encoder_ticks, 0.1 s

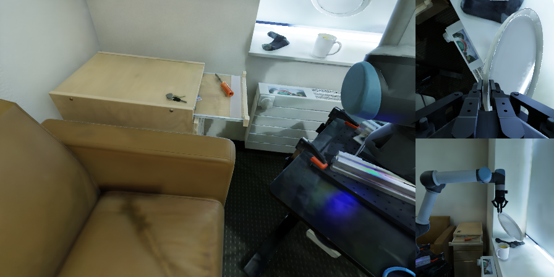R joints -237 -66 63 -88 -90 -70, 473 -493 393, 0 -1 -100, 23 -97 1, 9. Camera 121 629 469, 47 -51 -72, -69 -72 6
-652,1302,2762,1051,1019,1248,9

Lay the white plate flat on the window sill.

-730,1396,2718,993,1015,1236,0
